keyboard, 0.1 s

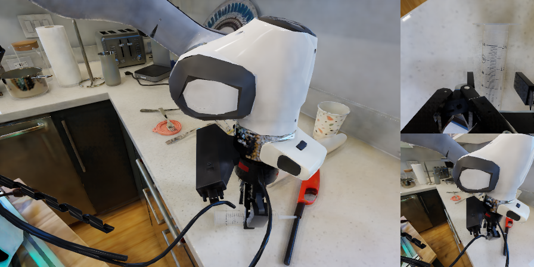R 87 377 268, -3 100 0, 0 0 100, 53. Camera 414, -1 56 83, 100 2 0

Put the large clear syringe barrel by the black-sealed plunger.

> f2 x1
